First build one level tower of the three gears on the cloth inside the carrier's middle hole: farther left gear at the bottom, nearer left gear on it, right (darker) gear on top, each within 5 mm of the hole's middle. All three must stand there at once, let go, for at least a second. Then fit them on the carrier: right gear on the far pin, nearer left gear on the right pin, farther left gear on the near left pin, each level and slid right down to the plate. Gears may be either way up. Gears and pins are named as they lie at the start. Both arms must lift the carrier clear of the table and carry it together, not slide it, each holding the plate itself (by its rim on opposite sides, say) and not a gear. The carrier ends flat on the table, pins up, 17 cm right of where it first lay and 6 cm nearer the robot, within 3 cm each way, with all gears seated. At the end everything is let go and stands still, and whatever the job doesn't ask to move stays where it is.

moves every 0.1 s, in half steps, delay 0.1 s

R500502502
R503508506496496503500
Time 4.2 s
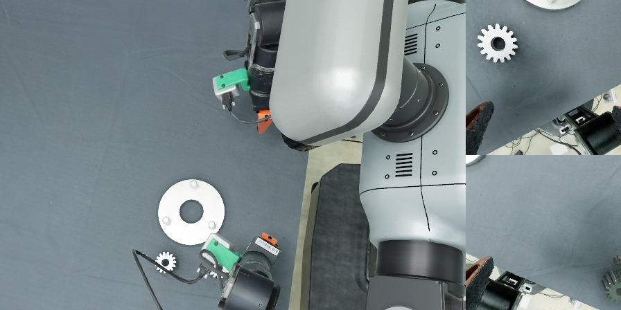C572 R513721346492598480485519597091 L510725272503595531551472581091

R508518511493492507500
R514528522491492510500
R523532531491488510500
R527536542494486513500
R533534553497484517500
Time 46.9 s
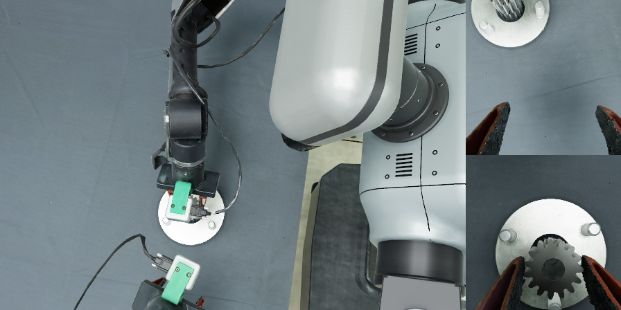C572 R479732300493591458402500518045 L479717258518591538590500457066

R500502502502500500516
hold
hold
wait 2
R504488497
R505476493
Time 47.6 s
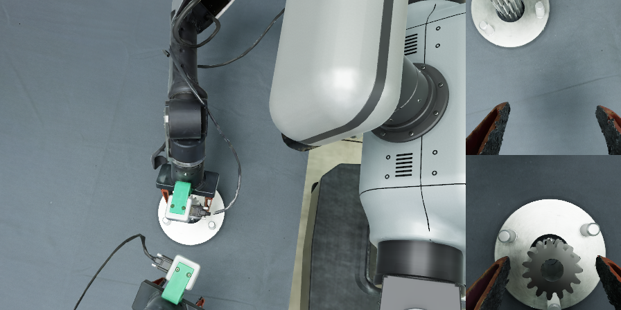C572 R479732300493591459402500518065 L479717258518591538590500457066

R503474493
R501470494498498500495
R504468497498498500495
R500464498
R500476498
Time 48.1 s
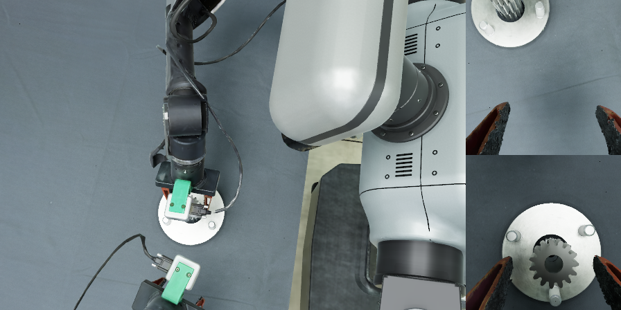C572 R479727300493591459402501518060 L479717258518591538590500457066

R498488498
R502496500
R504498499
R504498497
R502498498
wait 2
R502500512
R503502544500502500500
R507504588500506500500
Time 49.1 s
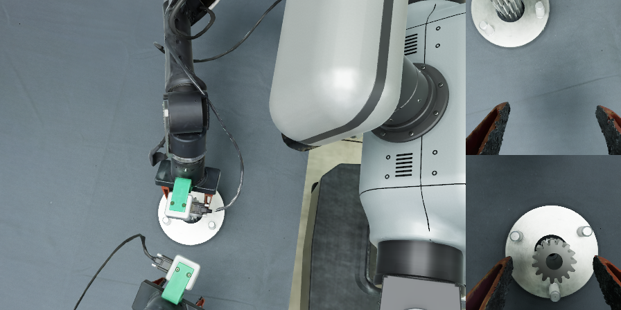C572 R480724300493591458401500517060 L479717258518591538590500457066

R509506626502508500500
R518504645502510500500
R531500645500512500500
R536498632500512500500
R534498606502510500500
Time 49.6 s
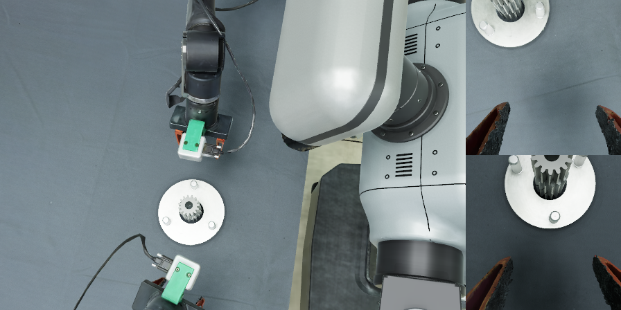C572 R486724328490590458402500522060 L479717258518591538590500457066

R524498567502506500500
R511500531
R503500508
hold
hold
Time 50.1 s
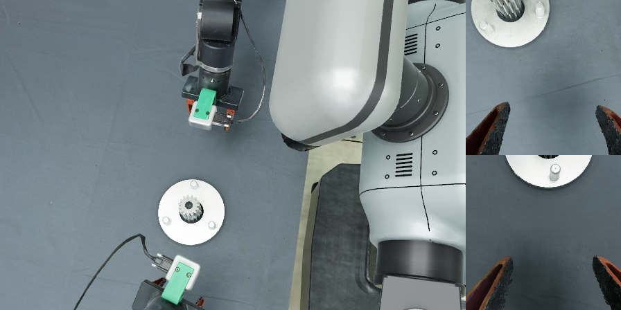C572 R489723340489591459403500526060 L479717258518591538590500457066

hold
L500502526
L501506555502498498500
L501506579
L500508585
L499506577
L499506575
